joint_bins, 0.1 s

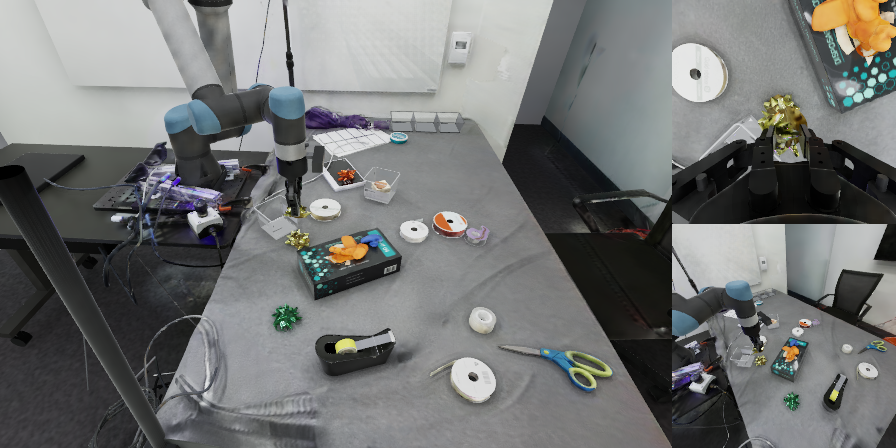R joints -231 -81 123 -131 -90 -54, 393 -270 137, -1 1 -100, 5 -100 -1, 27. Camera 566 -1029 683, -7 78 -62, 100 8 0

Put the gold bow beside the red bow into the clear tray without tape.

127 122 136 126 127 128 80
